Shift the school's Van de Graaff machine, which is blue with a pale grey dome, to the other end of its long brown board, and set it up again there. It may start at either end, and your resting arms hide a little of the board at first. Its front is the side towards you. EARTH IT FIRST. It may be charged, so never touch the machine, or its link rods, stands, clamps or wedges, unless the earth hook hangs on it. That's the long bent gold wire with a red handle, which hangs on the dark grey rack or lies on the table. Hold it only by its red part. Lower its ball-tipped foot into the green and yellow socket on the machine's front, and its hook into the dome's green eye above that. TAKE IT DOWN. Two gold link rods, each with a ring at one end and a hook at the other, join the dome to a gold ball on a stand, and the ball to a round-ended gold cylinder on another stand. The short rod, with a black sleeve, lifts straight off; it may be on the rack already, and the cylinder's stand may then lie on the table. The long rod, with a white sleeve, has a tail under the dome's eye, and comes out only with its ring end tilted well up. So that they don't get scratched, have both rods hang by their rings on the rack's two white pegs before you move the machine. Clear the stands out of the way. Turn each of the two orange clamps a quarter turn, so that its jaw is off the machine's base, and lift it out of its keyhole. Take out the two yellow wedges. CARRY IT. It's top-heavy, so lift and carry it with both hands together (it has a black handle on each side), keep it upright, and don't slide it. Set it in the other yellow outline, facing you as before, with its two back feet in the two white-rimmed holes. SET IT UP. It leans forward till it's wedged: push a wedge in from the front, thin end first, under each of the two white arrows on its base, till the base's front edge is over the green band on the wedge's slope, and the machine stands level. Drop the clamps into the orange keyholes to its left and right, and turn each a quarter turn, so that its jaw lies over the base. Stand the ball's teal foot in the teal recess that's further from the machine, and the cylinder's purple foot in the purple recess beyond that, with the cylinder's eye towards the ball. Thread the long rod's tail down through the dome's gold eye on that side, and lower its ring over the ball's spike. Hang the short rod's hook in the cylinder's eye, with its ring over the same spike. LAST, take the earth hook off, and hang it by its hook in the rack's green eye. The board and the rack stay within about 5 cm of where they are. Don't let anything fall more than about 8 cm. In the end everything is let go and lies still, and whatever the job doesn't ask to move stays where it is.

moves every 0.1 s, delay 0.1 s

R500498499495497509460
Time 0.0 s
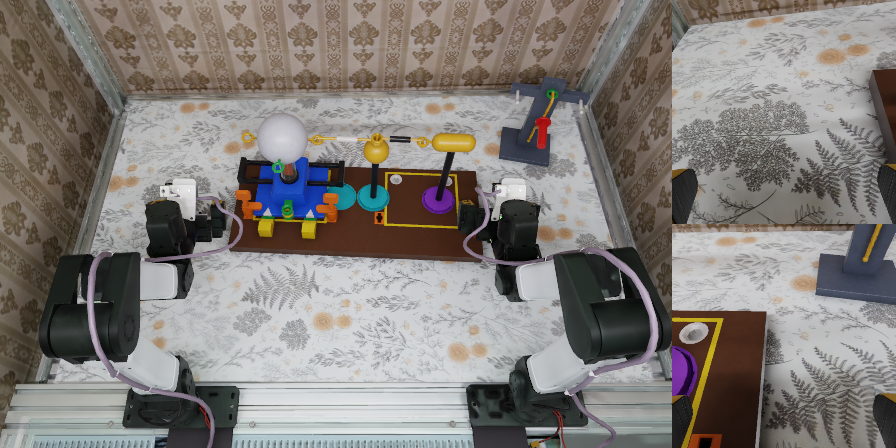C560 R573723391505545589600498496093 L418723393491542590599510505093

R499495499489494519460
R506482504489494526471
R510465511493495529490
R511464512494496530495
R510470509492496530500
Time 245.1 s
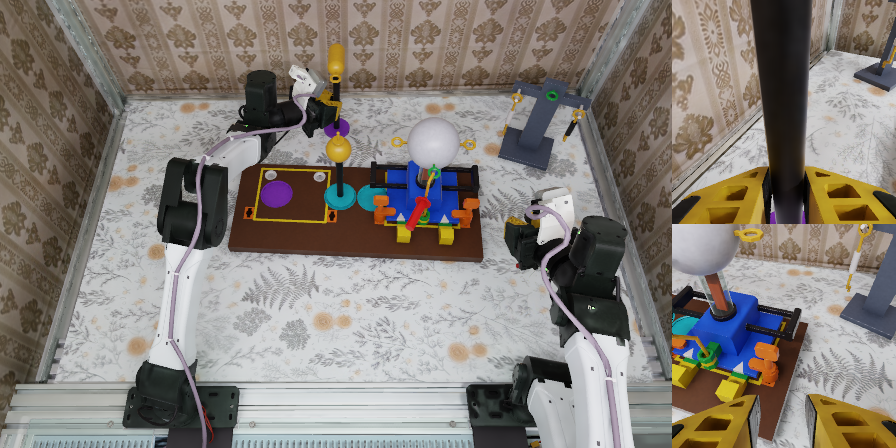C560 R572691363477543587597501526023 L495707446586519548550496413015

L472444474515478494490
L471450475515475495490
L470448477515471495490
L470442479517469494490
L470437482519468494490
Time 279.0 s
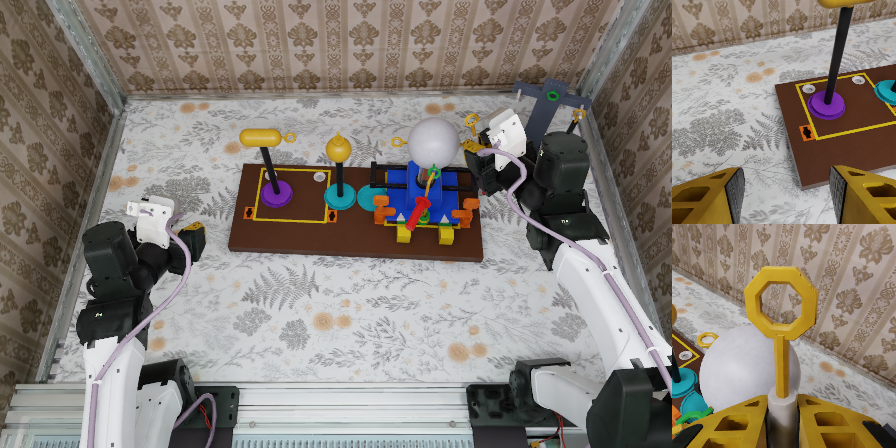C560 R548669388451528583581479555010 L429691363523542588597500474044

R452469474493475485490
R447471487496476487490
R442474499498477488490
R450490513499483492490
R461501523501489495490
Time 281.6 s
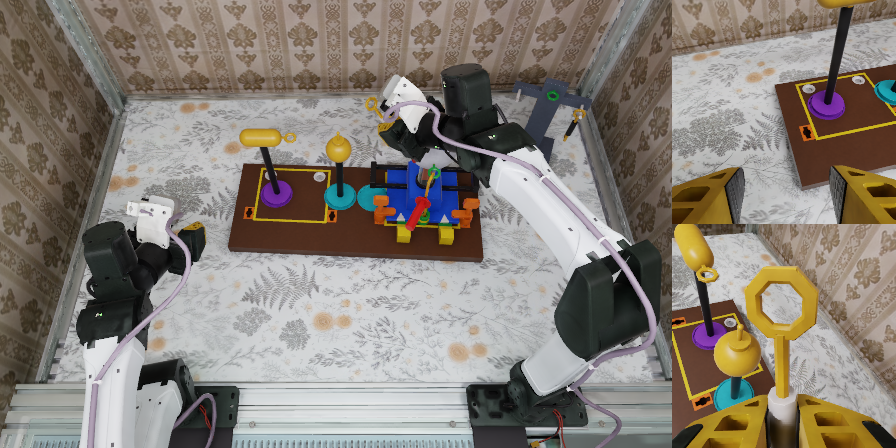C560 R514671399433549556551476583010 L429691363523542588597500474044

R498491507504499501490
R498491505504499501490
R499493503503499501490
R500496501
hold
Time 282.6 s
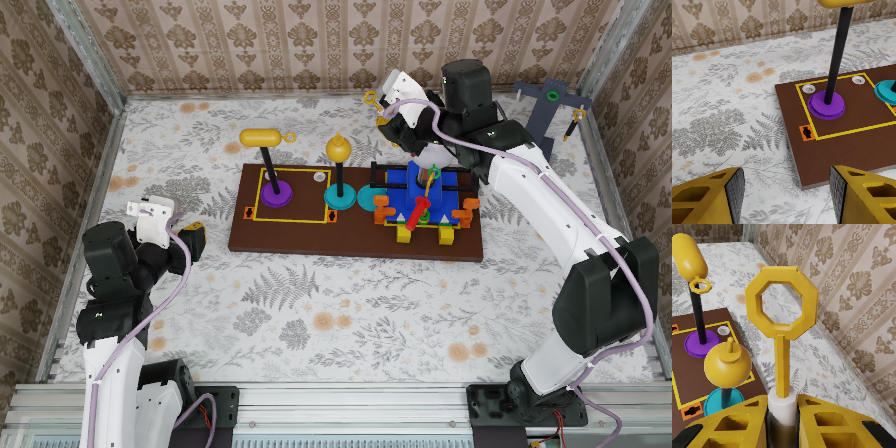C560 R513669401431546557550473582010 L429691363523542588597500474044

hold
R503494493495500498490
R506487486490500496490
R509468480489500496490
R511461475489500496490
R513451479492501498490
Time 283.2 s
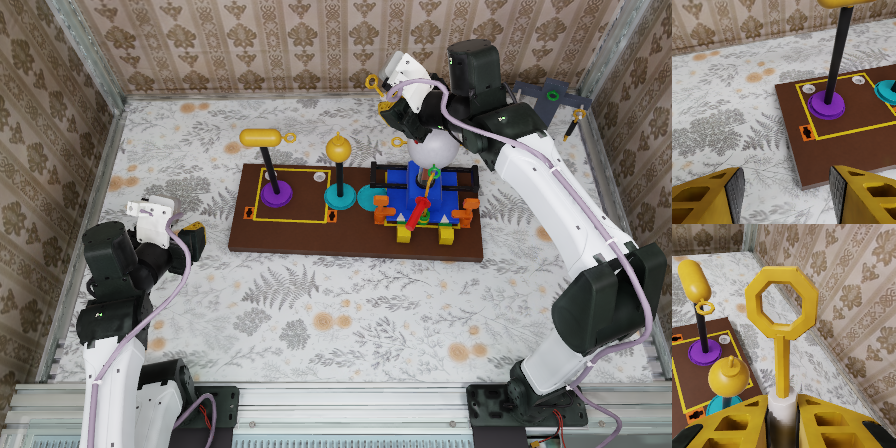C560 R514656399431545557550472582010 L429691363523542588597500474044

R513447484495502500490
R528453494501508506490
R541461500506513511490
R551489507506518514490
R552496510510519516490
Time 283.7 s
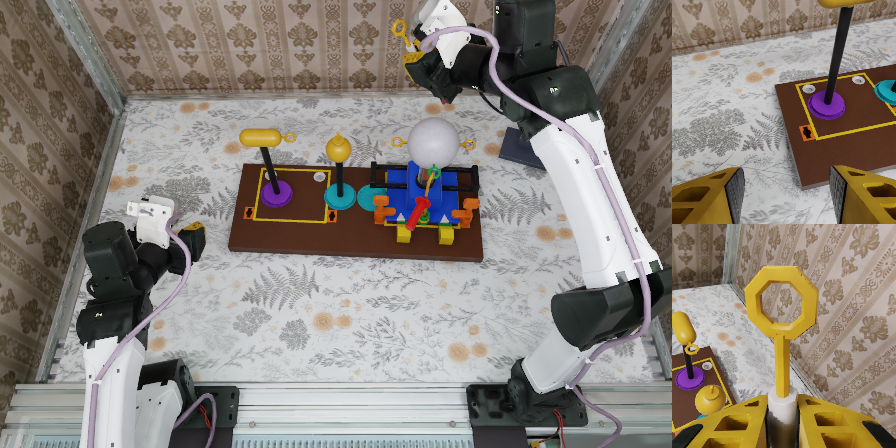C560 R526633400435534568561470573010 L429691363523542588597500474044

R552505511512519517490
R554507515514520518490
R557511517514522518490
R558511517514522518490
R559514519513523517490
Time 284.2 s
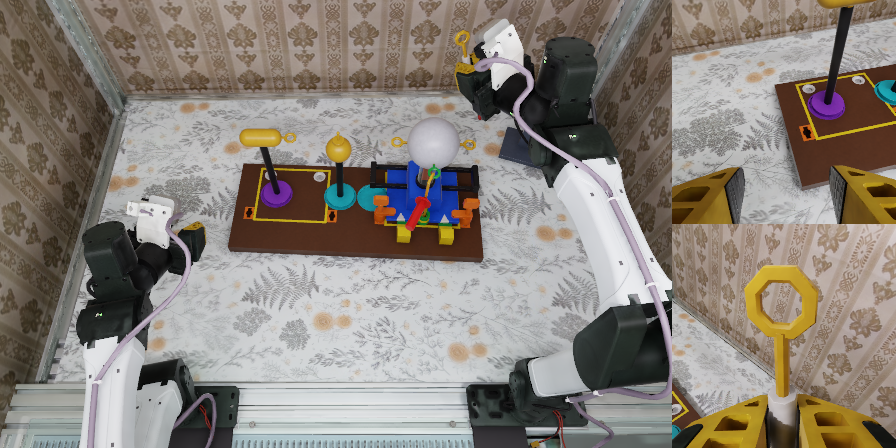C560 R546645406448521583580477556010 L429691363523542588597500474044

R561518521513524517490
R562518519514525517490
R563519518514525517490
R559528520513523516490
R555536519511522514490
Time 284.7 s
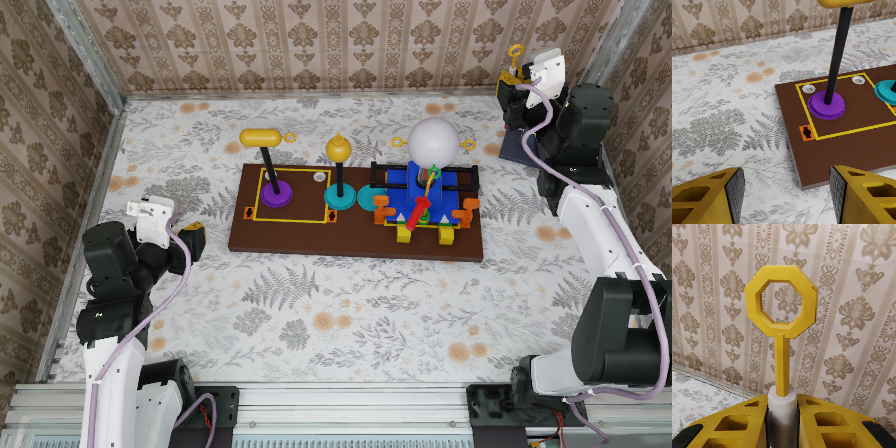C560 R568657414470504595594488531010 L429691363523542588597500474044

R542547518509517511490
R533553515508514509490
R521560514506510506490
R514565512503508504490
R510565512501506503490
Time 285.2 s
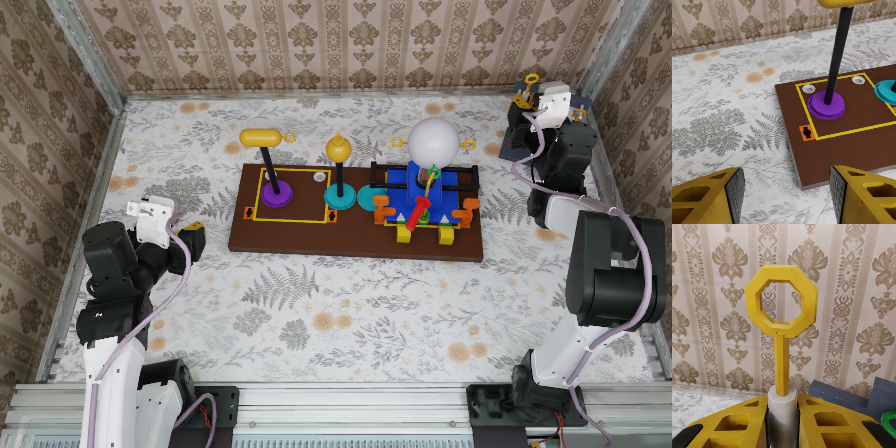C560 R581683424483500599599497517010 L429691363523542588597500474044

R508565513500506503490
R507549516500505503490
R506533521500505503490
R505505517503505502490
R504490510505505501490
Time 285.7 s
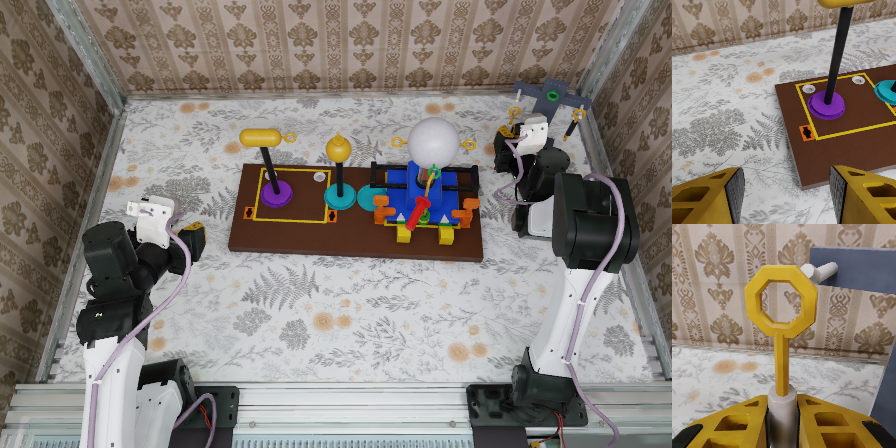C560 R582710431484507599599499516010 L429691363523542588597500474044

R504492501503505502490
R504497499502505502490
R503498499501505502490
R503499499501505502490
R503500499500504502490
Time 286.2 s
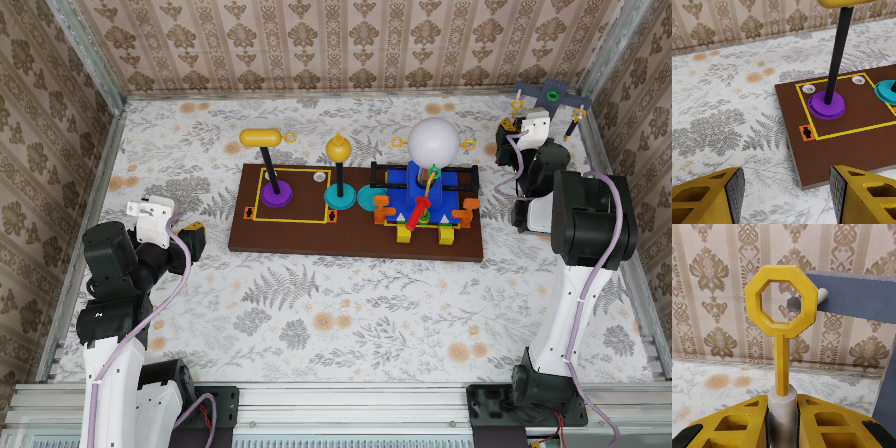C560 R583707433486503599599499514011 L429691363523542588597500474044

hold
R498503498
R497503498
R498503498
R499503498
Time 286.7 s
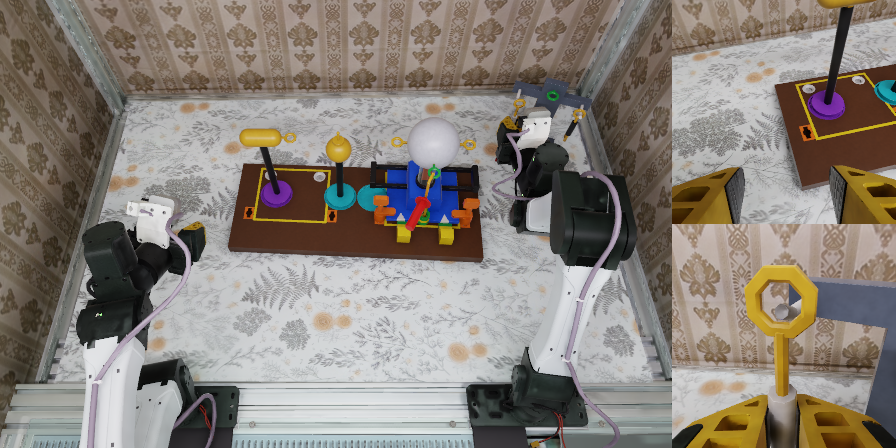C560 R584707433490502599599500510011 L429691363523542588597500474044

R500503498
R500502499
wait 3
R500500503500500497490
R501501506501500495490
R501501507501500496490
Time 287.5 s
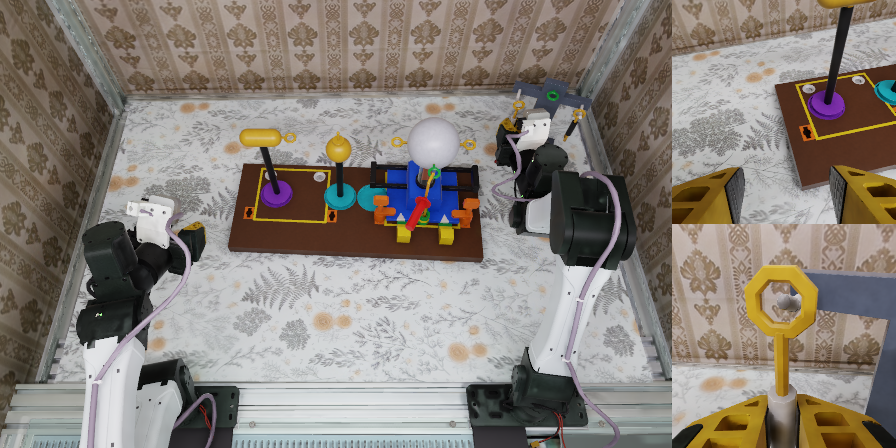C560 R584707432490503599599500510011 L429691363523542588597500474044

R501501509501500498490
R501501511
R501499512
R501499512502500499490
R502500512
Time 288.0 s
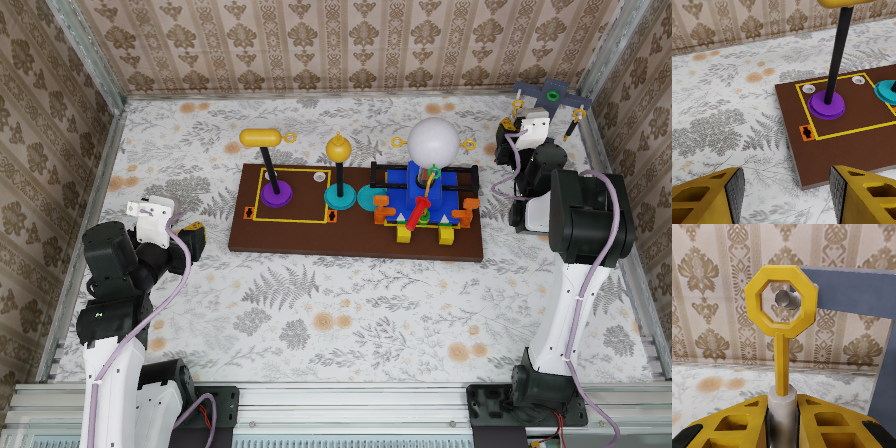C560 R584708434490502599599499510011 L429691363523542588597500474044

R501501511
R501500508
R501498507
R501498506
R501498506
R501498506
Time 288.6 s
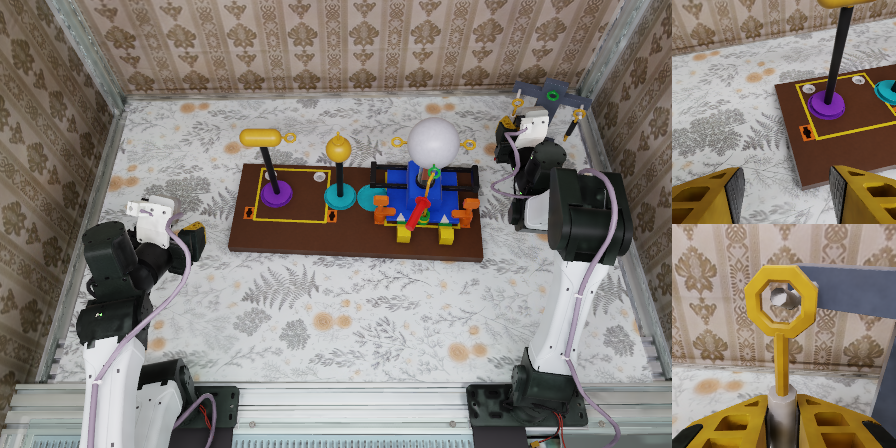C560 R584708435490502599599499510011 L429691363523542588597500474044

R500499505
R500501503
R500502502
hold
hold
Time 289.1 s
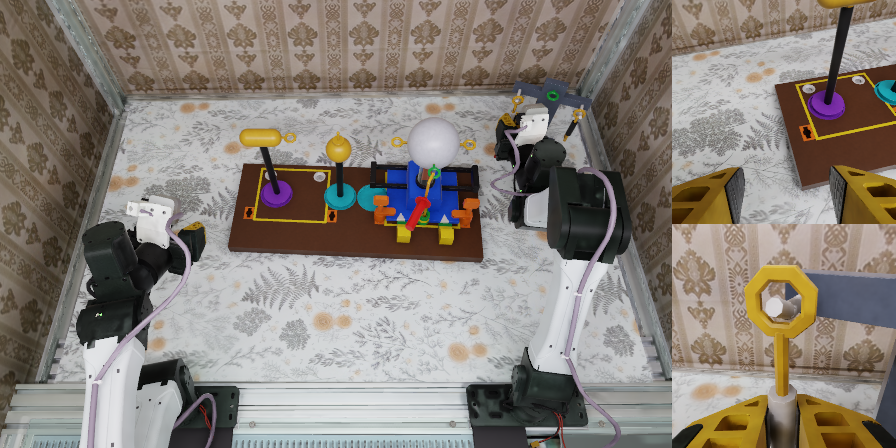C560 R584708437490501599599499510011 L429691363523542588597500474044

hold
hold
hold
R498503501499498501490
R496505501497495501490
R494508502496493502490
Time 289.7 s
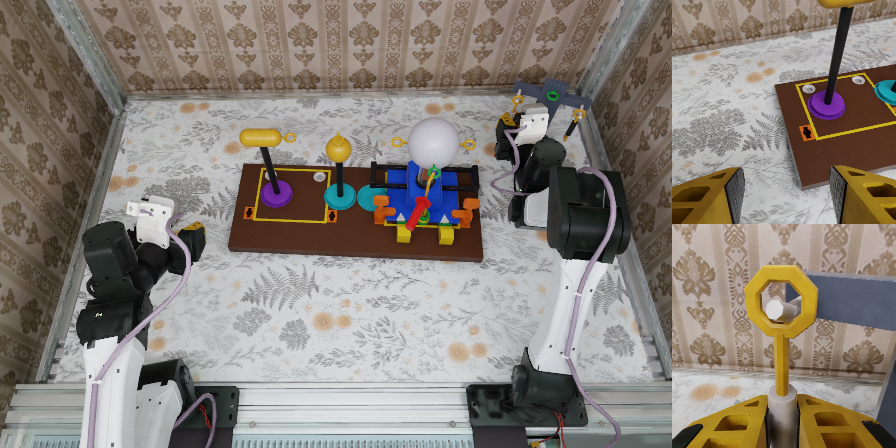C560 R584708437490501599599498510011 L429691363523542588597500474044

R493509501495492502490
R489509500496484502490
R486507498496476501490
R489507498497472501490
R492506498497471501490
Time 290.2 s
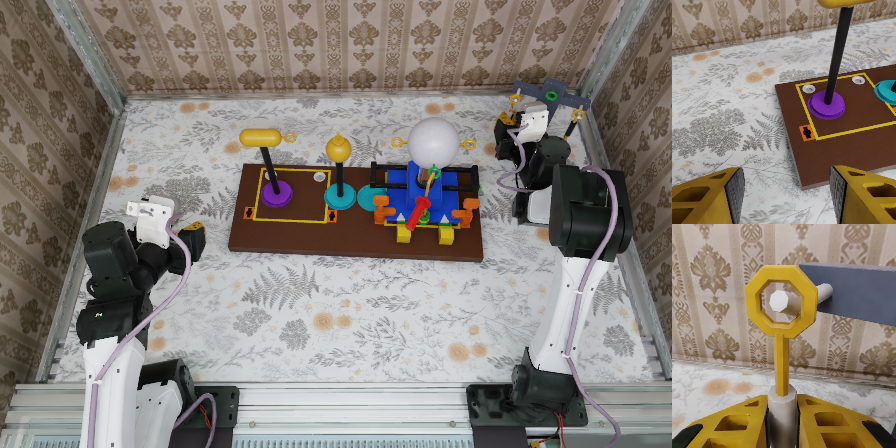C560 R583709438478502598598499522011 L429691363523542588597500474044

R494506498497478501490
R496506497497485501490
R498507497497490501490
R501507498497493500490
R502506499497495500490
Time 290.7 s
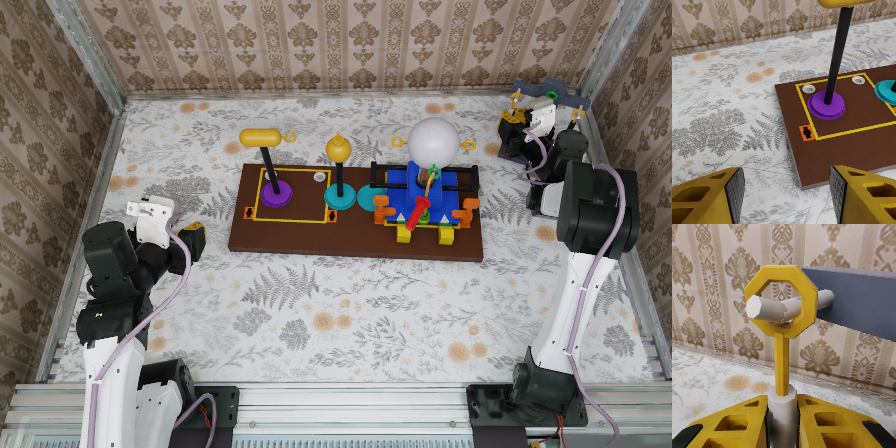C560 R583709439461501592592499539011 L429691363523542588597500474044

R502505498497496501490
R501506497497497501490
R501506497497497501490
R501506497497497501490
R501506497497497501490
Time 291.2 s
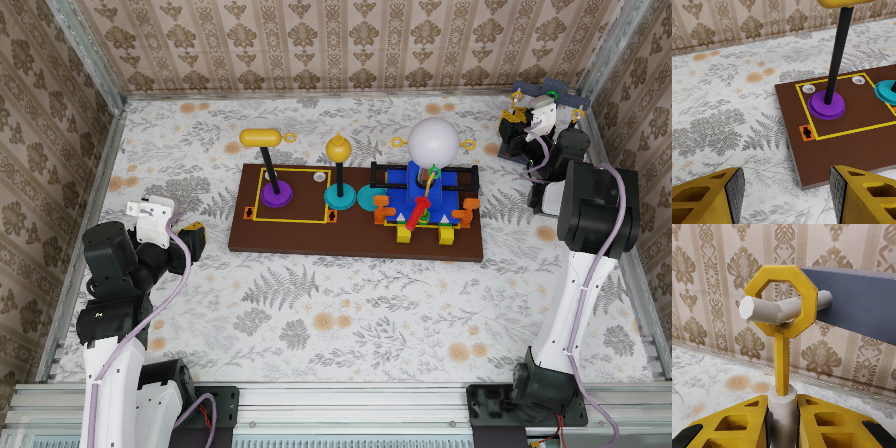C560 R583709440460501592592498540011 L429691363523542588597500474044

R501506497497498501490
R502505498
R501504499
R501503499
hold
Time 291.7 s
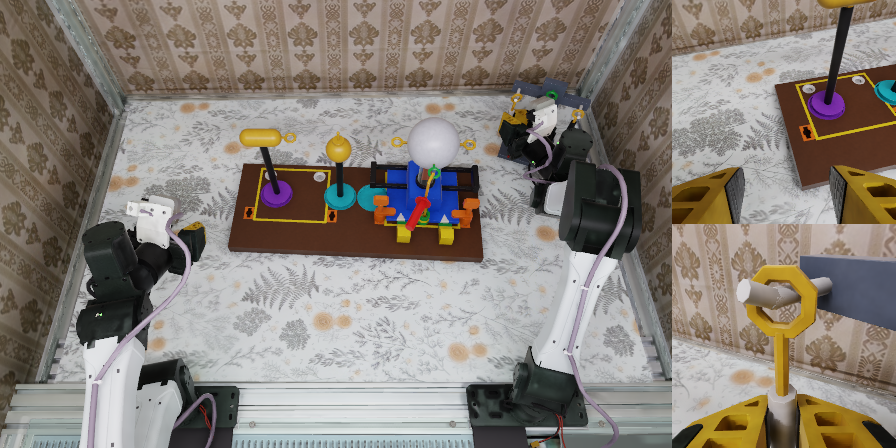C560 R584710439458503591591500542011 L429691363523542588597500474044

hold
hold
R500500500500500500518
R500500500500500500518
R500500500500500500514
hold
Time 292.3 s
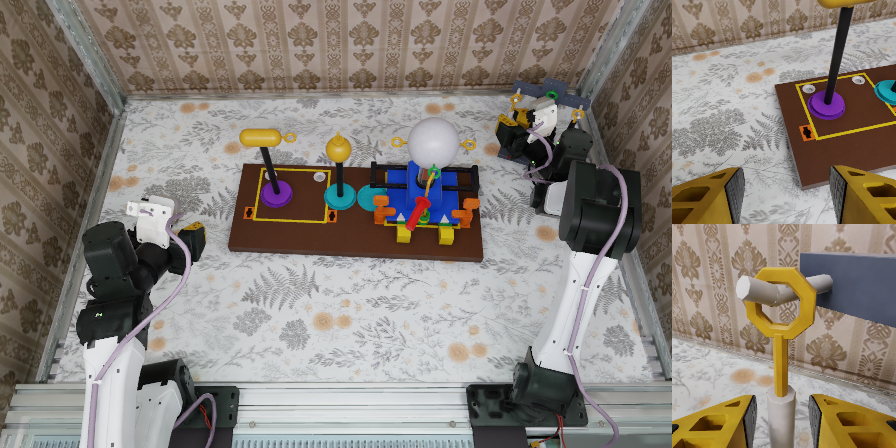C560 R584710439458503590591500543027 L429691363523542588597500474044

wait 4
R507492489502503500500
R514484479504505499500
R518485478503515500500
R519476484504523499500
R513466492505529498500
R510466495505532498500
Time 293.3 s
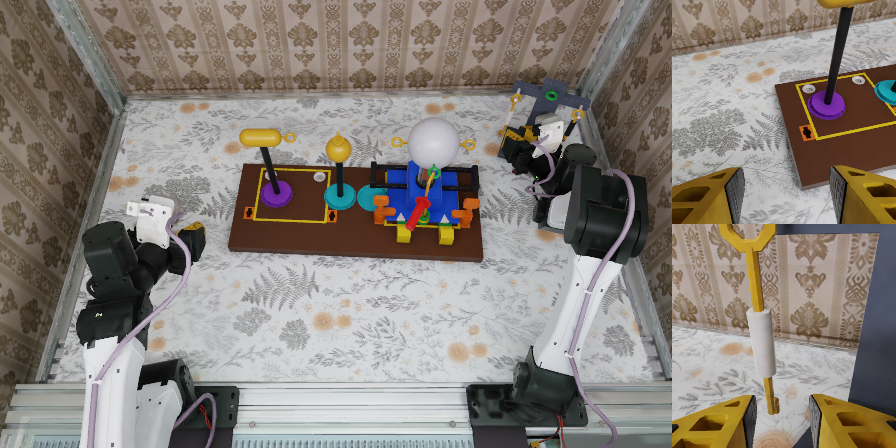C560 R589716433469510595595504531027 L429691363523542588597500474044

R503471495504532499500
R504477494502533500500
R507478494502534501500
R510476494501535501500
R508477494501534502500
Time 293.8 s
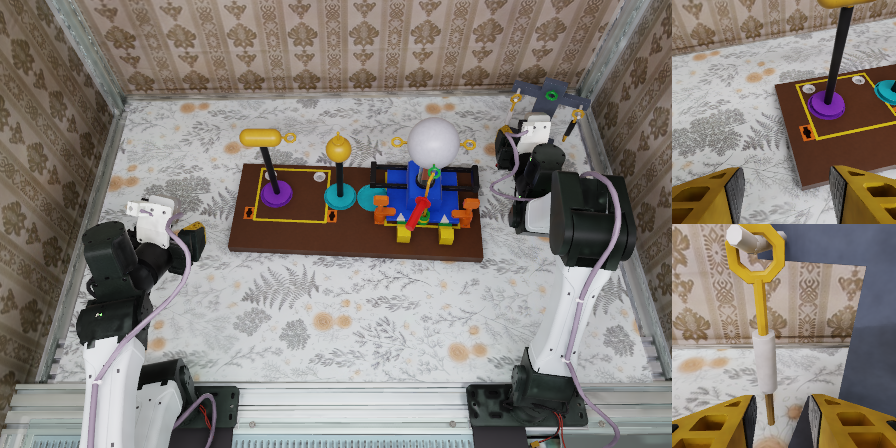C560 R587713432501512599600501499027 L429691363523542588597500474044

R506478494500532502500
R499485497500525502500
R493489501501518501500
R496486501503512501500
R500488500503509501500
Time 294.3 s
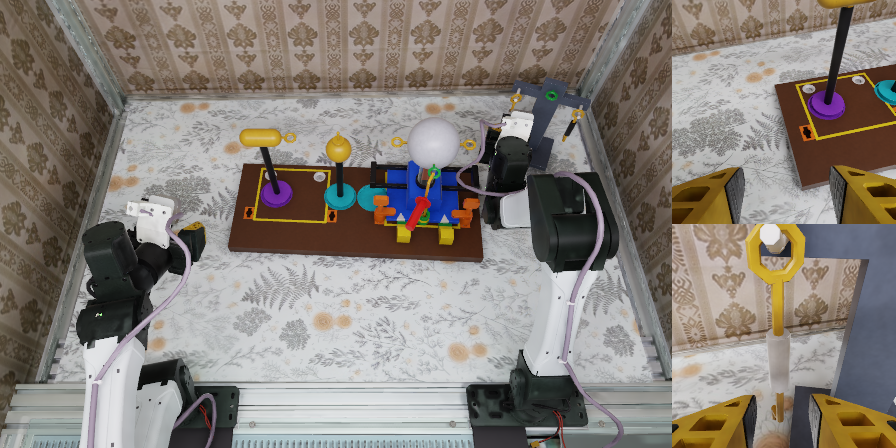C560 R584713433526517595596499474027 L429691363523542588597500474044

R504491498502507501500
R503491499502505501500
R501491499503504501500
R500490500503504501500
R499490500503503501500
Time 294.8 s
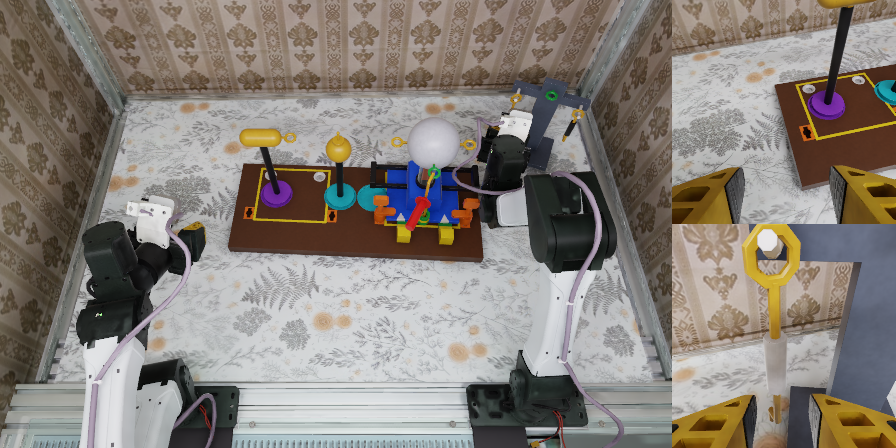C560 R585713432531517594595499469027 L429691363523542588597500474044

R498490500503502501500
R499493500
R500493500
R500493500
R499494500
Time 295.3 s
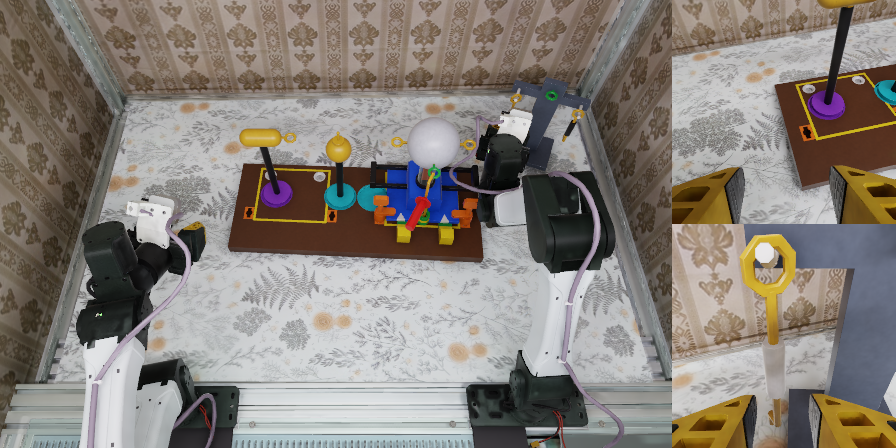C560 R584712432533516593594500466027 L429691363523542588597500474044

R499494500
R499494500
R499494500
R499494500
R499495500
R499497500
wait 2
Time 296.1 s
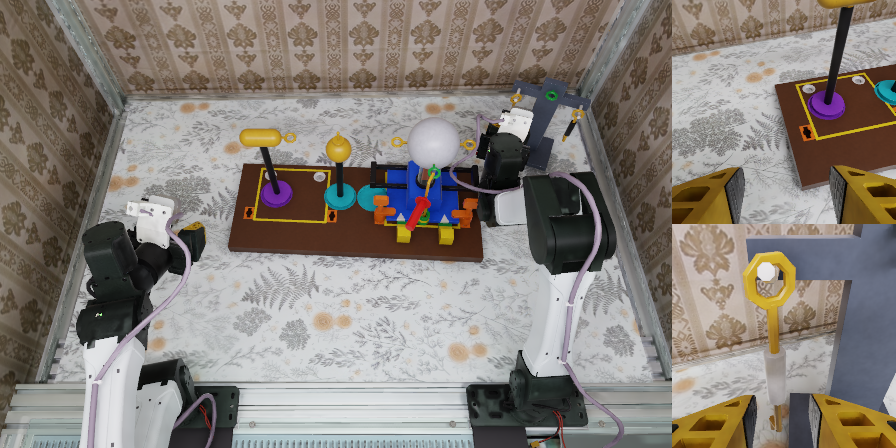C560 R584710432533515593594500467027 L429691363523542588597500474044

hold
R500501506499498500500
R500502511498496500500
R500504514497495500500
R500510512495495499500
R502517510494496499500
R505521509493498499500
R507522509493499499500
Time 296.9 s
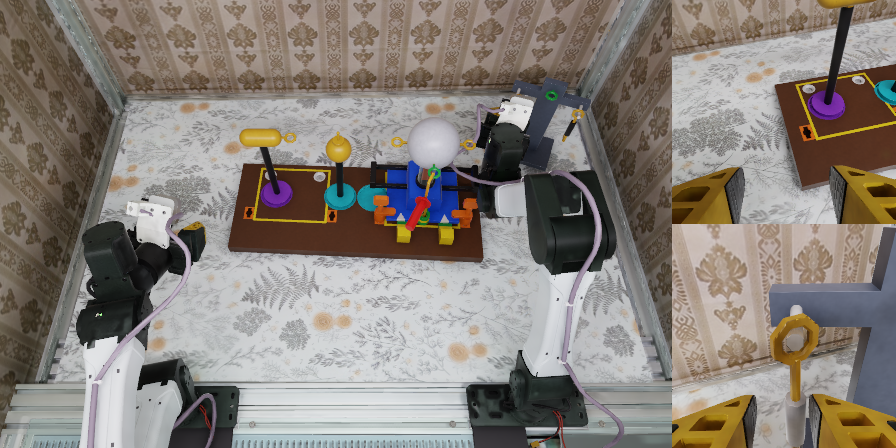C560 R583705436530511595595503469027 L429691363523542588597500474044

R508525509493499499500
R508530508492499499500
R507534506491499499500
R506535504491499499500
R505535502491498499500
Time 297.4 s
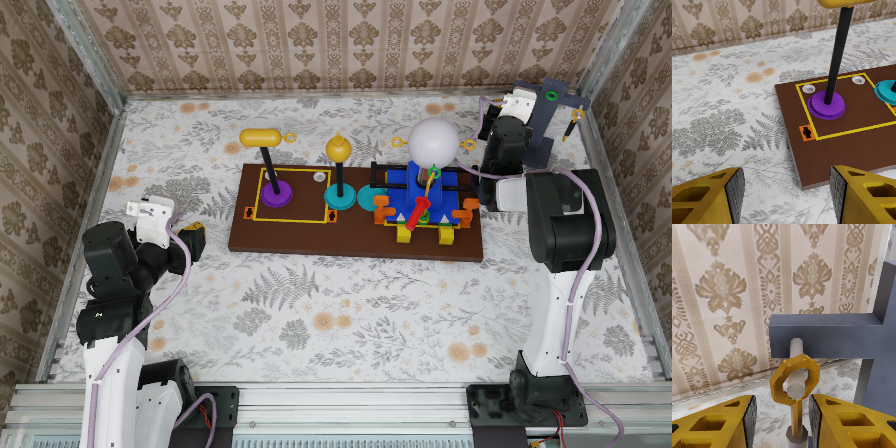C560 R584702439531509595595504468027 L429691363523542588597500474044

R505533502491498499500
R505533502491498499500
R505533502491499499500
R504529502492499499500
R502518501495499499500
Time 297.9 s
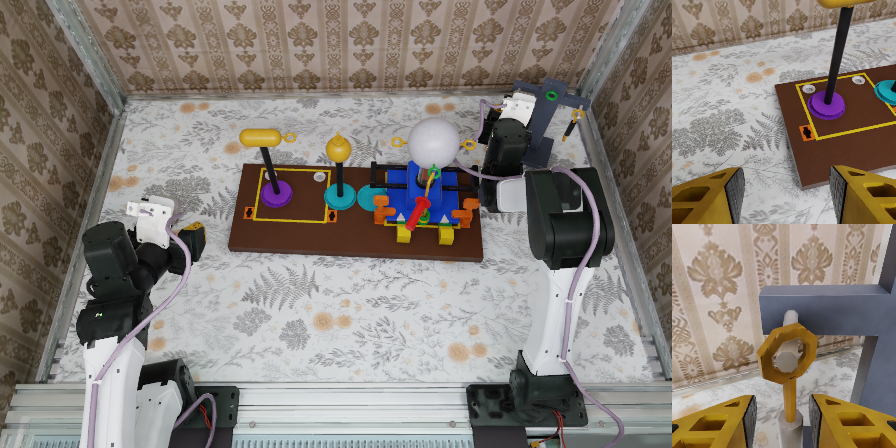C560 R585707439531513594595502469027 L429691363523542588597500474044

R500505501
R499498501
R500497501
R500497500
R500498500
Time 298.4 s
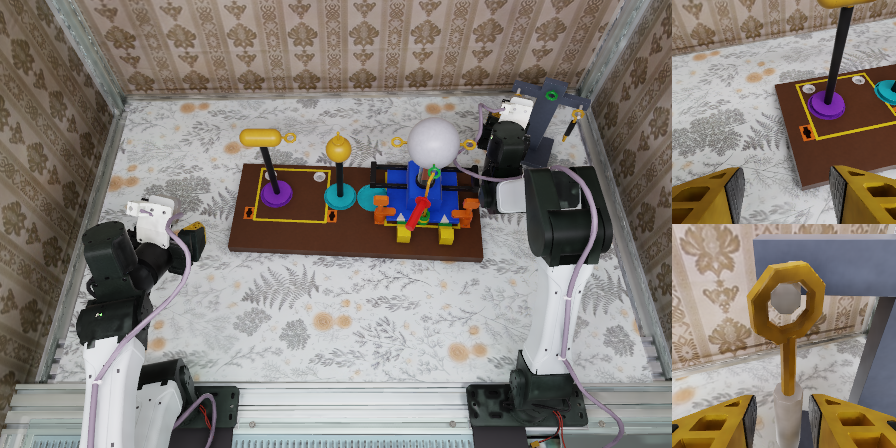C560 R585711439530517594595500470027 L429691363523542588597500474044

hold
hold
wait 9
R500499500500500500473
R500500500500500500473
R500500500500500500489
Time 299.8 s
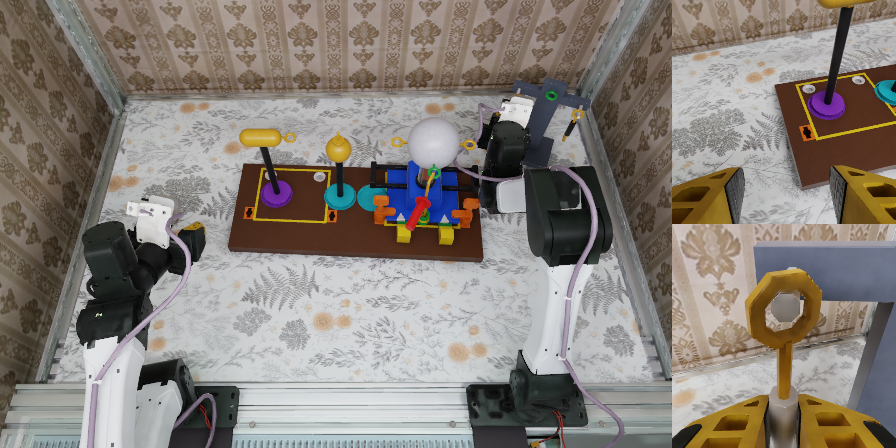C560 R585710439530516594595500470011 L429691363523542588597500474044

R500501500500500500489
R499500500500500500489
R500500500
R500501500
hold
hold
R500500500
R500499500
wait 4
R499489495501500500490
R499479490503500500490
R496478484
R494478478
R494476475502499500490
R495477473
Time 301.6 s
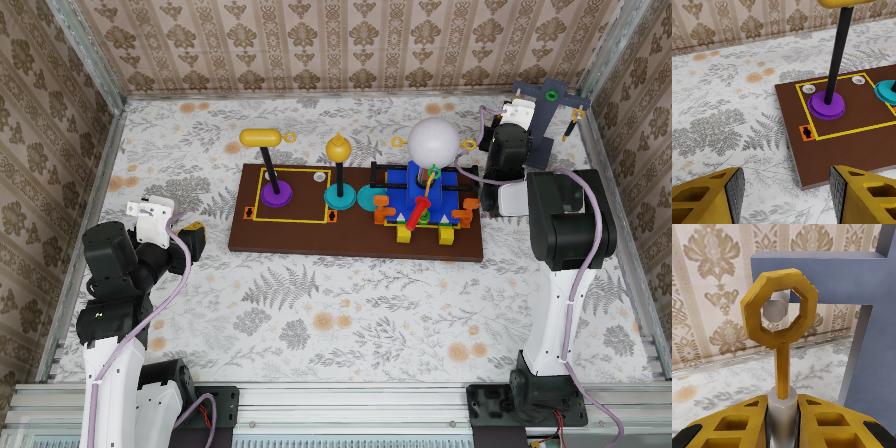C560 R585709436530516594595500470011 L429691363523542588597500474044

R492472466501498499490
R489470460500496498490
R488472463500495498490
R487477462498494497490
R486485460495493496490
